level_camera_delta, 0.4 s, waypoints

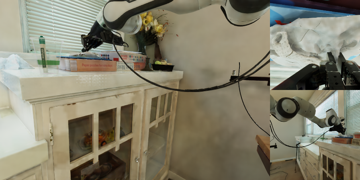R -259 -35 748, -64 69 35, -48 0 -88, 9. Camera 63, 1 20 98, 100 -6 0

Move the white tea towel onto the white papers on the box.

R535339508504501507491
